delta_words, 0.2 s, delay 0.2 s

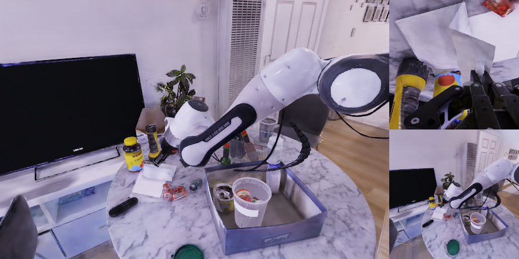R -170 490 674, -51 82 25, -42 1 -91, 8. Camera 591, -2 45 89, 100 3 0

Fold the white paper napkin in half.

R right 6 down 18 away 40 tipaway 1 cw 1 tipleft 3 close 8
